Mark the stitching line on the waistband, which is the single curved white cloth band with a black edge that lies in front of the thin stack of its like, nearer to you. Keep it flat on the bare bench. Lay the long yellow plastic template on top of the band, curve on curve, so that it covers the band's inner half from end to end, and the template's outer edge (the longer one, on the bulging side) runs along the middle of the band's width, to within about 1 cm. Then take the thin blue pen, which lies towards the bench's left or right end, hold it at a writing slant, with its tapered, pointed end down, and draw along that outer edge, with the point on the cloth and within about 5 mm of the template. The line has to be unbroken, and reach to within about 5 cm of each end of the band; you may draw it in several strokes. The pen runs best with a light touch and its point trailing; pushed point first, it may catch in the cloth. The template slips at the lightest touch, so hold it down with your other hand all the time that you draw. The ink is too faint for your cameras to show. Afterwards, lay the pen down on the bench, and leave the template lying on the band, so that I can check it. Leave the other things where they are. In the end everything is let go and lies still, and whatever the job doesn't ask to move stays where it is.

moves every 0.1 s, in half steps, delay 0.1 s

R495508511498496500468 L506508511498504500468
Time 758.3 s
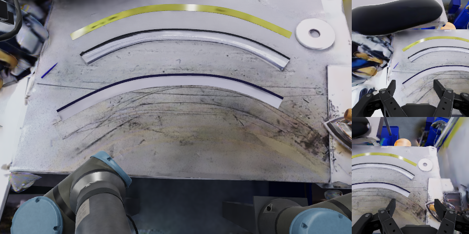C571 R595587320504589545600498496088 L413584326501588547600500497088

R489514524498492500468 L509516523498508500468
R479530549494484501470 L518530547494514501470
R474538562494480501487 L524540559494518501487
R466552581490474500500 L532552579489524502500
R462554588490472500500 L534556585489528502500
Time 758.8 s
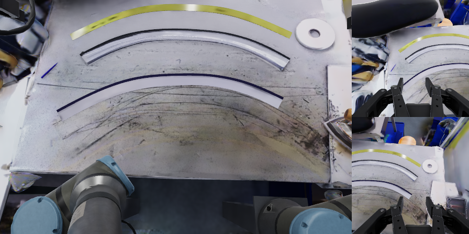C571 R592592328499591542600498507056 L416590334505590543599500488056

R458558595488470499500 L537562592489530504500
R460558596490470500500 L537560590489530504500
R458558595490470498500 L537560590491528504500
R460560596490470498500 L537560592489528504500
R459560593489470495500 L535562592491528504500
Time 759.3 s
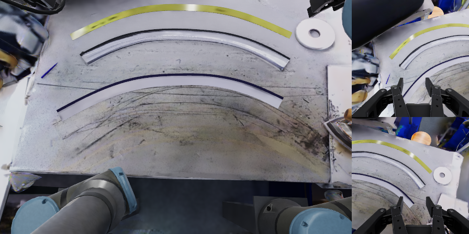C571 R583605349491594533596499530056 L424604355512594533594500466056

R459560593489468495500 L535560592489530506500
R459560593491468496500 L535562590490530506500
R460562596491468496500 L537562590490530506500
R461562594491470496500 L535564590490528506500
R461562594491470494500 L535564592490528506500
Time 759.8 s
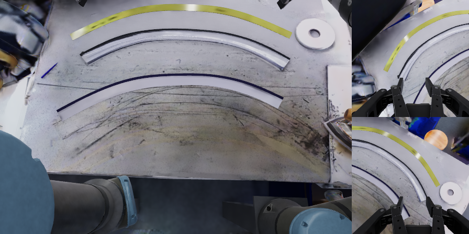C571 R574619371488597523585499552056 L432618375514596522584500446056

R459564591491470494500 L535564590492530507500
R459566591491468494500 L536566588492530507500
R459566591489468494500 L536566588492530508500
R461566592492468492500 L535566590492528508500
R461566592492470492500 L536568588492530508500
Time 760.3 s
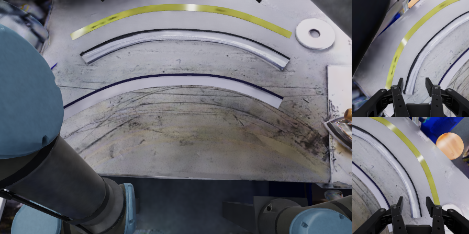C571 R565634392488599512570499571056 L440633395513598513569500428056

R462568590494470490500 L534570587492528508500
R462570588492470492500 L534572585494530511500
R463572586494470490500 L532572585494528511500
R465576584494470490500 L533576581494530509500
R465578584494468490500 L531578581494528509500
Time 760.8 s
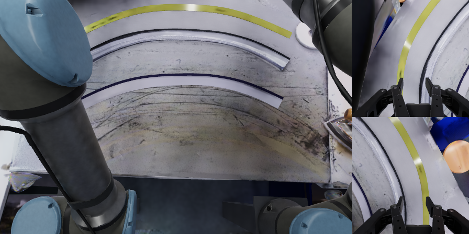C571 R556649412493600505551499586056 L448649415508600505551500414056

R470576571494472490500 L528576568496528509500
R474572560495474493500 L522572556496524509500
R484560537497482493500 L517560536496518507500
R487550530497484495500 L512548527499514506500
R492532517497490495500 L509532516499510504500
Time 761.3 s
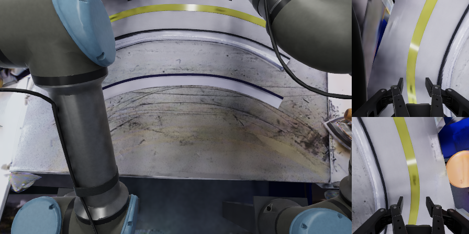C571 R551664425498600501534500594056 L453664427502600501536500407056

R493524513498492498500 L505522513500508502500
R497512505 L503510507
R500506502 L502504502
hold
hold
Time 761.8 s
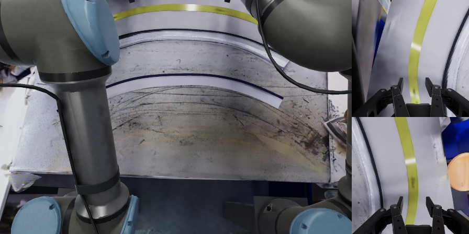C571 R550668428500600500530500596056 L454668430500600500531500405056

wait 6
R500514500 L500512500
R500524500 L498524500
R502534500 L498534500
R502534500 L497536497
R502534500 L496536499
R502528500 L496530499
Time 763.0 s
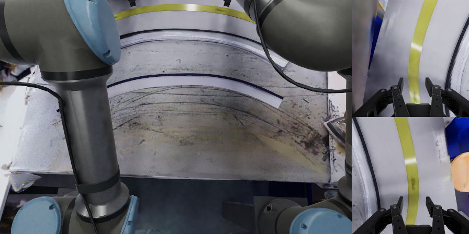C571 R550674428500600500529500596056 L454673430500600500531500405056

R502526498 L496528499
R502524498 L495526497
R502526498 L495528497
R502524500 L494524499
R502522500 L496522499
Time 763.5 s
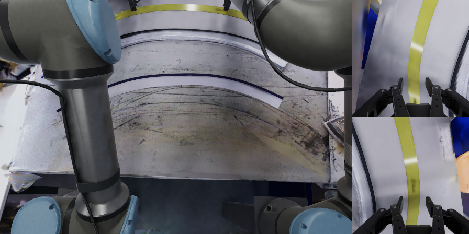C571 R550680428500600500529500596056 L453679429500600500531500405056

R502518500 L496520499
R502516500 L496520499
R502516500 L496518499
R500514500 L494516499
R500514500 L495514497
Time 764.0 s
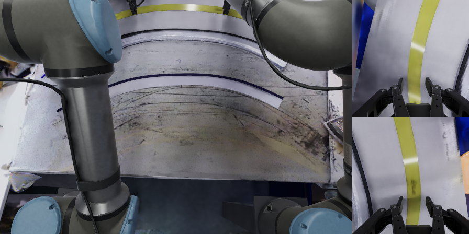C571 R551683428500600500529500596056 L453683430500600500531500405056

R500510500 L497510497
R502510500 L497510497
R502508498 L496510499
R502508498 L494510499
R502508498 L494508499
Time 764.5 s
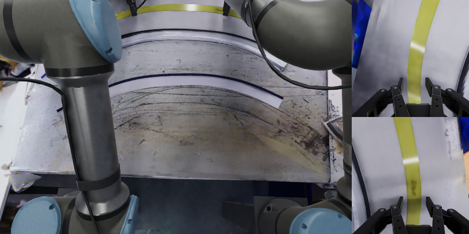C571 R551685428500600500529500596056 L453685429500600500531500405056

R502506500 L494508499
R502508500 L494508499
R502506500 L494508499
R504504499 L495506497
R504502499 L493504496
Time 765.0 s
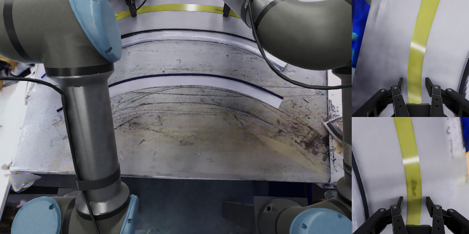C571 R551687427500600500529500596056 L452686429500600500531500405056

R504500499 L493502496
R504498499 L492500498
R506498499 L492498498
R506496499 L490496498
R506494501 L490496498
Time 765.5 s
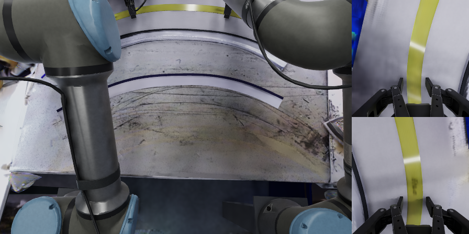C571 R553688427500600499529500596056 L451687429500600500531500405056

R504494499 L492494500
R504494501 L494496501
R502494500 L496494501
R500494502 L496494499
R500496502 L498494500
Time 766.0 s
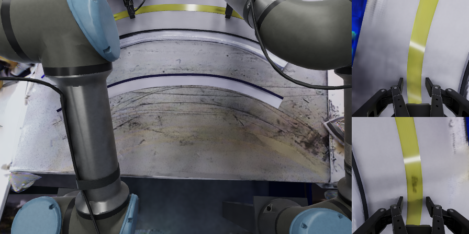C571 R554687426500600499529500596056 L450687428500600500531500405056

R500496502 L498494500
R500496502 L498498502
hold
hold
hold
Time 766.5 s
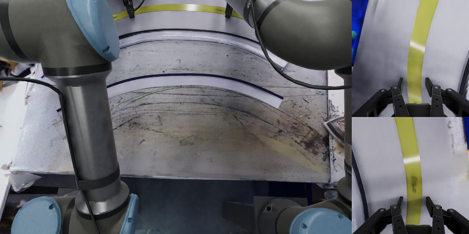C571 R554687427500600500529500596056 L450687428500600500531500405056

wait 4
L498500500
R502498498 L496498499
hold
R504500499 L497500497
R507504497 L497502497
R505504497
R502502498
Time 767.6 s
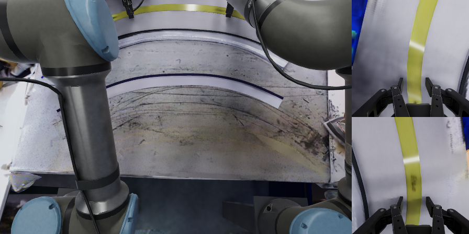C571 R554686427500600500529500596056 L449687428500600500531500405056

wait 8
R498502500
R496502499
hold
R496502501
R498502502
hold
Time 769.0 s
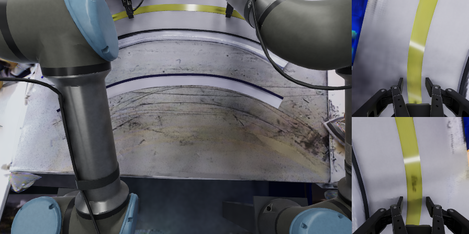C571 R554687427500600500529500596056 L449687428500600500531500405056

hold
hold
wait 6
R500500500500500500473 L500500500500500500473
R500500500500500500473 L500500500500500500473
R500500500500500500474 L500500500500500500475
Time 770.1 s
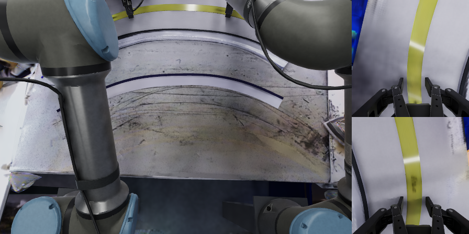C571 R554687427500600500529500596046 L449687428500600500531500405046

R500500500500500500490 L500500500500500500491
R500500500500500500493 L500496498500500500494
R500500500500500500493 L500498500500500500494
R500500500500500500493 L500500498500500500494
hold
hold
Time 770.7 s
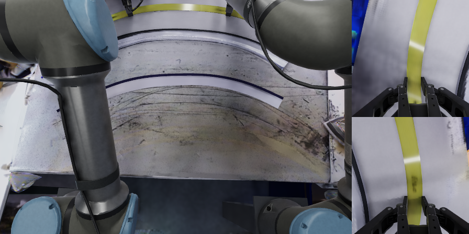C571 R554687427500600500529500596036 L449686428500600500531500405035

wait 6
R500492500 L500494500
R500486500 L500490500
R498474498 L500478498
R498462498 L500468498
R498454491 L498460491
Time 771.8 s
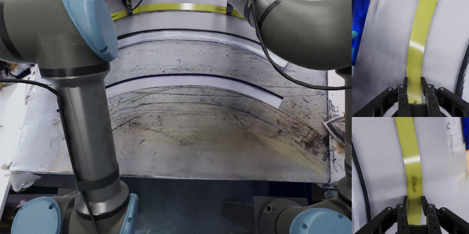C571 R554685426500600499529500596036 L449684427500600500531500405035

R497452487 L497458485
R496460481 L497466477
R495468476 L497474475
R496480481 L497486479
R497484487 L497490485
